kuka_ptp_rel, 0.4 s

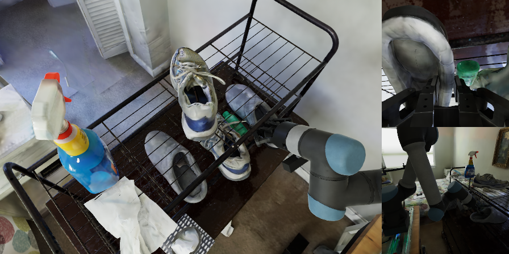R joints -214 -59 132 -205 -72 161, 586 -145 199, 70 -10 -71, 14 99 0, 21. Camera 460 238 866, 34 -30 -89, -65 -76 1

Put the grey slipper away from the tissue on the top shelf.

PTP_REL {A1 -1.44, A2 -5.23, A3 3.65, A4 1.90, A5 0.97, A6 -1.16}
GRIP(0.2)
